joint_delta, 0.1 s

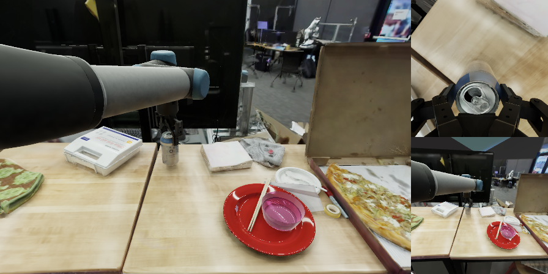R joints -182 -69 80 -101 -90 23, 642 110 130, 0 0 -100, -42 -91 0, 63. Camera 29 -256 525, 82 30 -48, 35 -94 2

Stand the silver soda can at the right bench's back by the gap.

R521584383533500521501
